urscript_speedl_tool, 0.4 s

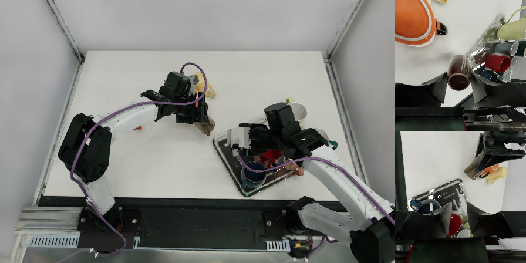R 133 778 404, -67 67 33, -2 -46 89, 42. L -7 834 519, 55 76 36, 84 -48 -27, 60. Camera 940, -2 87 49, 100 2 0

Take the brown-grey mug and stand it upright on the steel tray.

speedl(in_tool([0.061, 0.070, -0.004, -0.29, 0.56, -0.16]), a=5) # right
rq_move(138) # right
speedl(in_tool([0.001, 0.062, -0.085, -0.66, 0.14, -0.19]), a=5) # left
rq_move(203) # left
